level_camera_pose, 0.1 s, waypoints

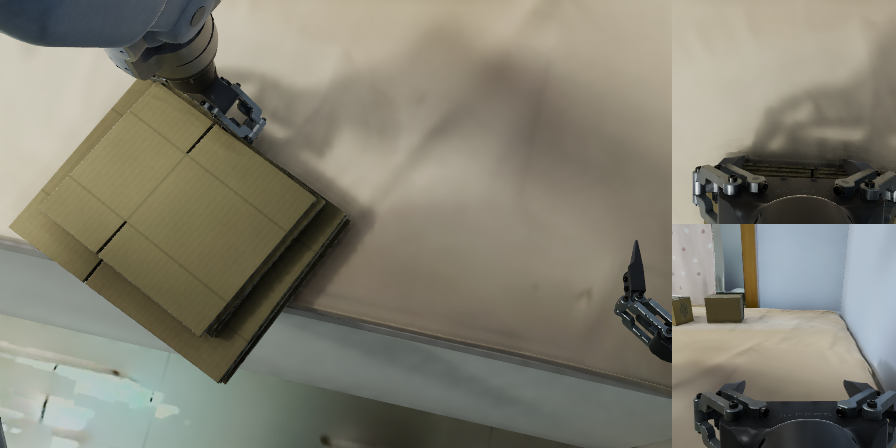R 331 822 239, 9 28 96, 100 -1 -9, 103. L -135 929 415, 4 100 5, 82 -1 -58, 103. Camera 929, 0 95 30, 100 0 0
R583705310509528596600499491103 L466732354504600505582499442103

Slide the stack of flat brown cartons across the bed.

L457733347503600505589500455103
